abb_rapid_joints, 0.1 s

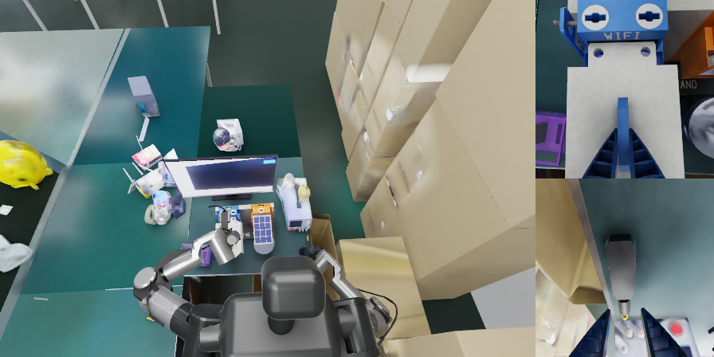R joints -11 -34 31 -106 -5 65 136, 407 -199 39, 54 -2 -84, 4 100 0, 30. L joints -44 59 -41 -126 41 87 23, 417 194 213, 51 2 -86, 3 -100 0, 10. Camera -94 36 1450, 55 -3 -83, -5 -100 0
T_ROB_R: MoveAbsJ [-11.3,-33.6,31.3,-105.9,-4.6,65.4,136.2], vmax, fine, tool0;
T_ROB_R: g_MoveTo 30.3;
T_ROB_L: MoveAbsJ [-44.0,58.6,-41.2,-126.3,40.8,87.1,23.1], vmax, fine, tool0;
T_ROB_L: g_MoveTo 9.8;

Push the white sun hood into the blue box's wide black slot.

T_ROB_R: g_MoveTo 29.8;
T_ROB_L: MoveAbsJ [-43.5,58.8,-41.3,-127.8,40.4,87.8,22.2], vmax, fine, tool0;
T_ROB_L: g_MoveTo 0.0;
